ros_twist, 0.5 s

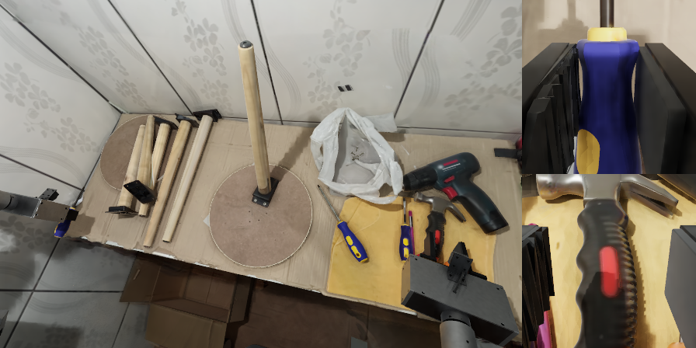R 619 -354 74, 79 -15 -59, -19 -98 0, 44. L 524 593 90, 6 15 -99, 1 -99 -15, 21. Camera 492 -126 681, 35 28 -90, 21 -95 -21

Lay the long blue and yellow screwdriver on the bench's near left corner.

right_twist: {linear: {x: 0.013, y: -0.003, z: -0.006}, angular: {x: -0.01, y: -0.01, z: 0.01}}
right_gripper: {position: 0.044}
left_twist: {linear: {x: 0.008, y: 0.011, z: -0.020}, angular: {x: 0.03, y: -0.01, z: -0.02}}
left_gripper: {position: 0.000}
